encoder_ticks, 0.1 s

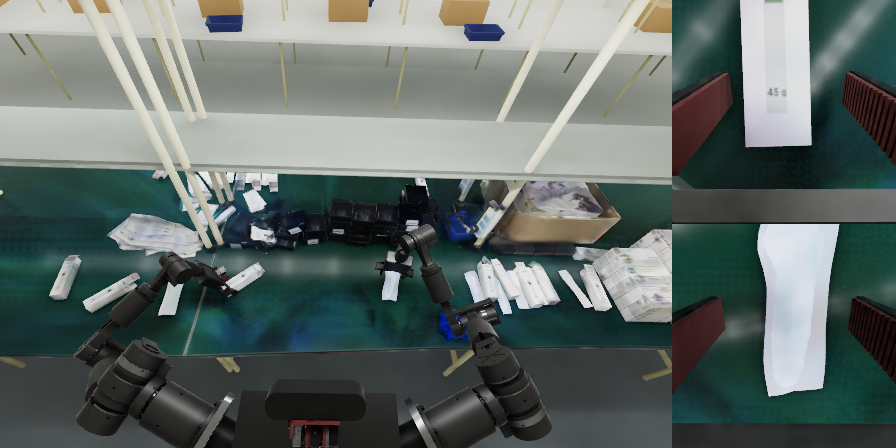R joints -57 73 95 -99 25 115 40, 552 -275 68, 23 -4 -97, -22 -98 -1, 83. L joints 68 58 -82 -98 -54 82 10, 502 399 34, 24 -30 -93, -77 -64 1, 76. Camera -118 -16 1248, 62 -1 -78, 1 -100 3
1399,2878,3132,922,2331,3360,2507,83,2825,2713,1119,934,1438,2976,2159,76

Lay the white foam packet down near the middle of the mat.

1378,2883,3123,947,2323,3315,2499,86,2802,2692,1108,919,1412,3011,2148,81
